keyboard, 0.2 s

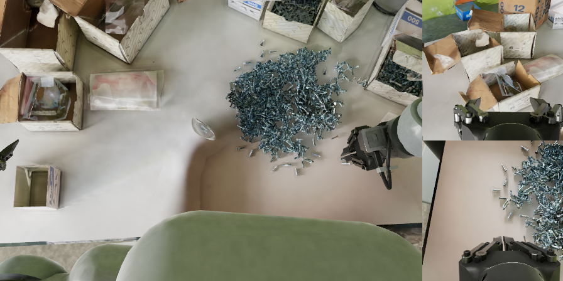R 305 956 177, -15 99 1, -22 -4 97, 7. L -453 876 213, 33 61 72, 90 3 -43, 89. Camera 1021, 0 98 22, 100 0 0

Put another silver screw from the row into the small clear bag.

R> d12 f7 s1 k1 e5 j1 x2
